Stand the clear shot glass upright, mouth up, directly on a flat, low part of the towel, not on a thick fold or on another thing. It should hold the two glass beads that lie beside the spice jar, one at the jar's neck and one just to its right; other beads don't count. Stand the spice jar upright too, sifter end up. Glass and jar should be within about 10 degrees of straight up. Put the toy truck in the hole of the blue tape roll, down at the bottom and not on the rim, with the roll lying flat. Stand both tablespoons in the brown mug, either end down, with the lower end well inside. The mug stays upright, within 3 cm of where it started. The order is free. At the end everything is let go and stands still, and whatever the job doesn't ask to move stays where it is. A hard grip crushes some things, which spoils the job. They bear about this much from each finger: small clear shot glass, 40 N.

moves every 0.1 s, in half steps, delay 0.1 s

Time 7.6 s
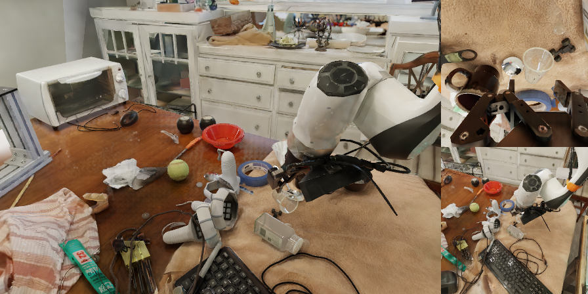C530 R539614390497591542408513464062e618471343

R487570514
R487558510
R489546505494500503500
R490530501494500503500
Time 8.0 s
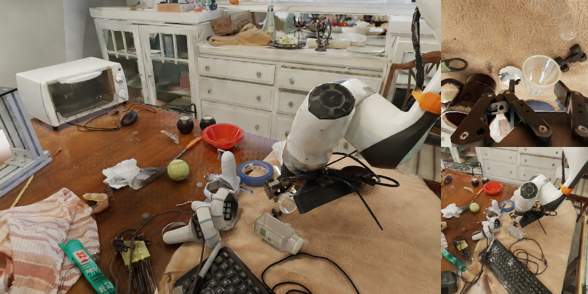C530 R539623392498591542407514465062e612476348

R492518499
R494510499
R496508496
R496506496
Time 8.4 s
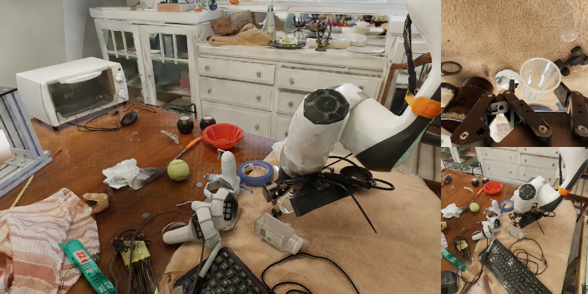C530 R538625393498591542407514465062e610477350

R498506496
R500506498498500502460
R500504498498500500460
R500502500500500500460
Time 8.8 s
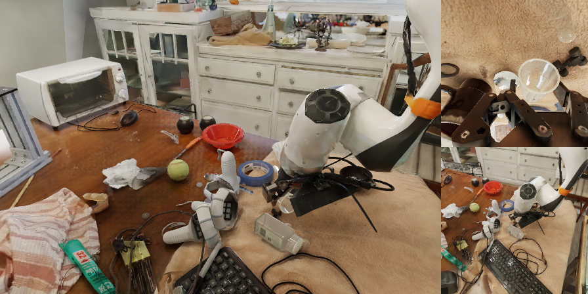C530 R538626393497591540407512465055e610478350

R500500500500500500460
R500500500500500500460
R500500500500500500460
R500500500500500500460
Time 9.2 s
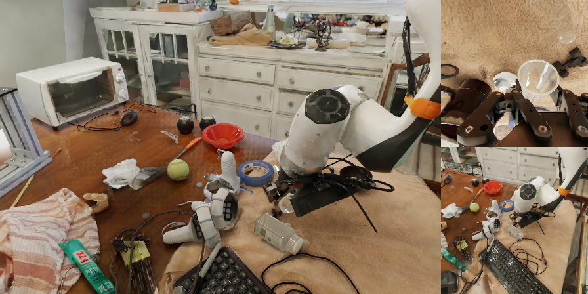C530 R538626393496592540407512465046e610478350

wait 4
R500478500
R502458500498498498490
R513442492488488485490
R527430487477476472490
R544432479469464459490
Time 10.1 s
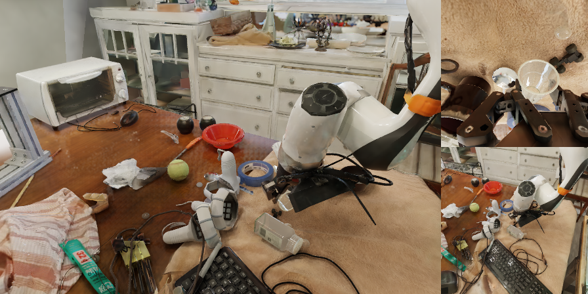C530 R537623392498593537408513462046e611477349

R562442475462456450490
R569454470457452444490
R567464468455450445490
R559470469453450445490
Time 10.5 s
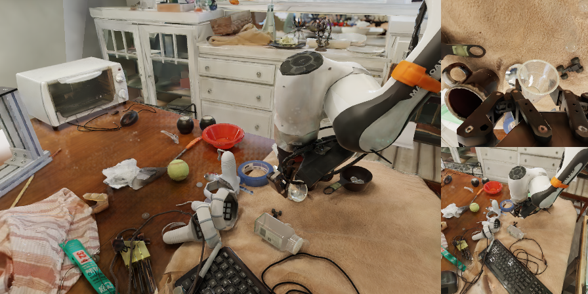C530 R543616390514597521421524443046e616474347

R553476468451452445490
R547482467449452445490
R542488465448454446490
R540494465446454446490
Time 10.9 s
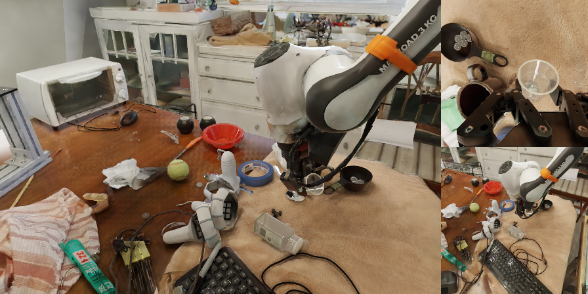C530 R552612387537592509445530422046e614475349

R538496465444456446490
R536498464444456446490
R532500462444456446490
R526504465448460450490
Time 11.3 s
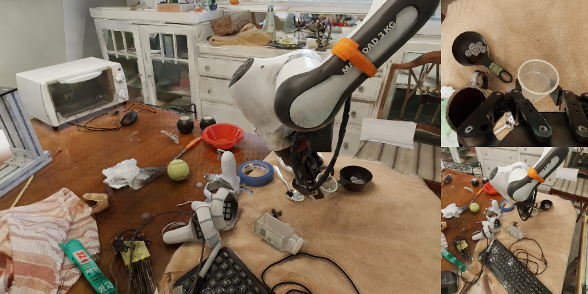C530 R559612384560580500472522407046e608482355

R521508473452462453490
R512512485461470462490
R505516493471476471490
R500508498480486480490
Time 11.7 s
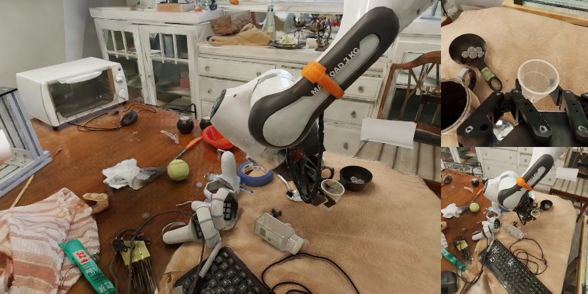C530 R563614380576565498491507401046e600492359

R500498500485492488490
R500488500489494493490
R500484500491496495490
R502480500491496495490
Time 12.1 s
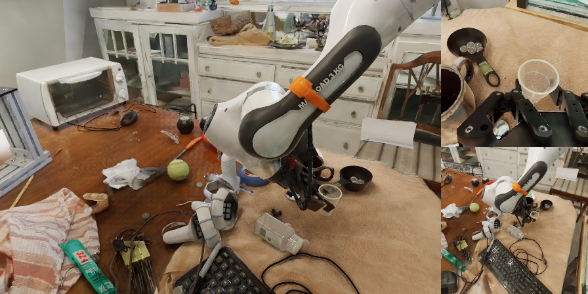C530 R562617380579561498495503400046e596497361

R504482498493496495490
R504486496494498497490
R501492494
R501496494
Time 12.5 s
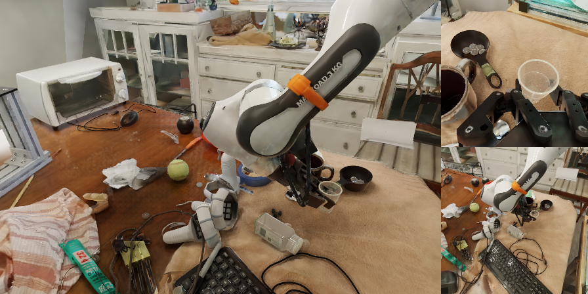C530 R563615381580559498497501400046e596497361

R501498494
R502500496
R502500496
hold
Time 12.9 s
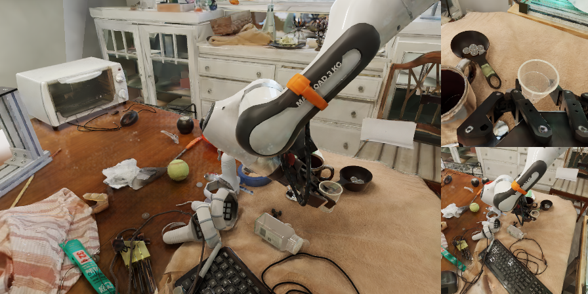C530 R563615381581559498497500400046e596497361

hold
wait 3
R502514500500500496490
R504530500499500492490
R506542497499500490490
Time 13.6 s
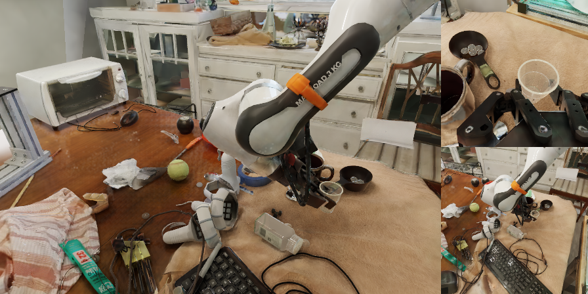C530 R563615380581559497497499400046e596498361

R504552498501498488490
R500546498501498490490
R494538501501498492490
R493524505503498494490
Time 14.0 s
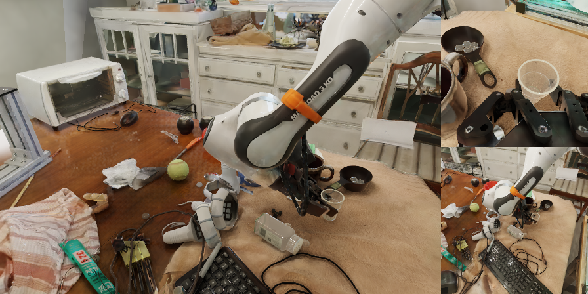C530 R565620379583555495496497400046e593502362

R493512507504498496490
R493508509
R493508507
R495508507
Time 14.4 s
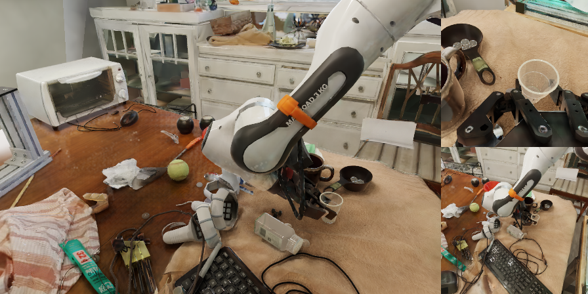C530 R564622379584554495496497400046e592504362

R495508507
R497508506504496500519
R496508504504498500519
R496508504504498500519
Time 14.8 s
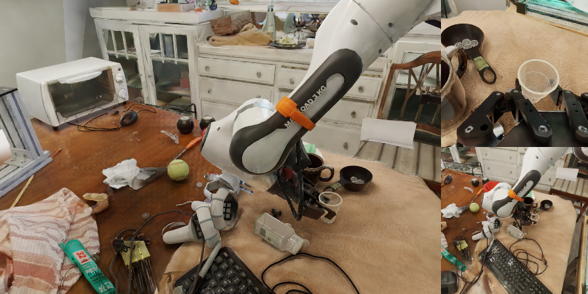C530 R564622380584553496497498400049e591505362

R498506502502500502512
hold
hold
hold
